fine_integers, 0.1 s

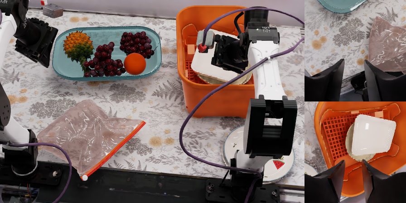R 291 -226 233, 46 54 -71, 86 -7 50, 33. L 237 285 236, 44 -25 -86, -44 -90 4, 35. Camera -694 -139 1145, 66 8 -74, 12 -99 0
29141,-22599,23337,-19435,-21166,-11903,3257,23720,28530,23634,28245,-6333,7497,3496

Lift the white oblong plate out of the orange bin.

32183,-22237,22734,-19322,-20170,-11298,3290,24870,28008,25358,27104,-8043,8608,3358
